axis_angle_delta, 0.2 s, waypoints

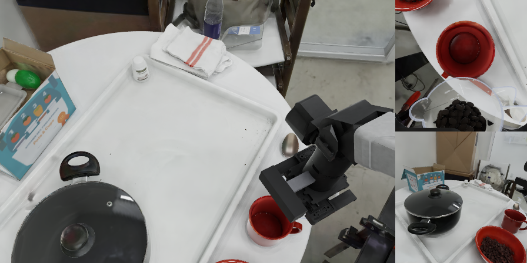R 203 -156 117, 2 7 -100, 87 -49 -1, 69. Camera 268 206 776, 27 -45 -85, -85 -52 0

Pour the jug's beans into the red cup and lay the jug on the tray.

position: 0.5 -0.2 1.1; rotation: -0.89 0.46 0.04 10.3; gripper: 4.5
